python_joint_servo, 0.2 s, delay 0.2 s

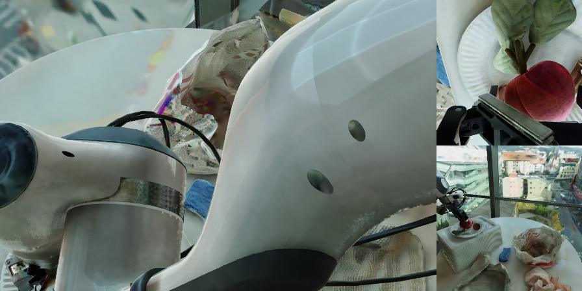R joints 55 41 -24 -100 -8 142 56, 603 333 214, 25 -21 -95, 26 95 -15, 87. Camera 216 475 846, 48 -47 -74, -70 -72 0
arm.servo_j([0.953, 0.714, -0.419, -1.748, -0.141, 2.485, 0.981])
arm.gripper.move(0.087)

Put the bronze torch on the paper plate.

arm.servo_j([0.885, 0.558, -0.383, -1.692, -0.034, 2.299, 0.820])
arm.gripper.move(0.088)
